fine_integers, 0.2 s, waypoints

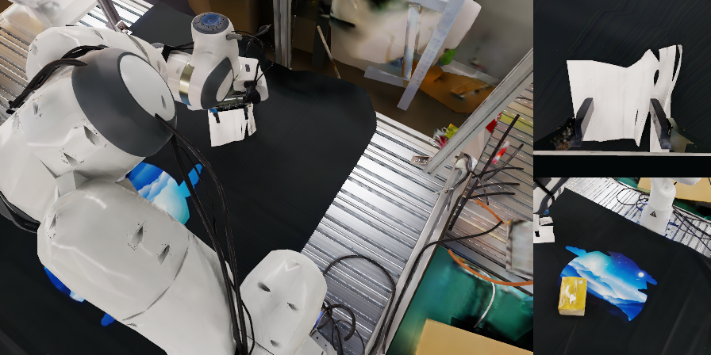R 415 380 26, 1 2 -100, 67 -74 0, 66. Camera 12 -28 859, 33 25 -91, 55 -83 -3
41480,37994,2623,-29218,-11240,-261,6603

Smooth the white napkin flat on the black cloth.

42921,35482,2477,-29167,-11375,14,5973
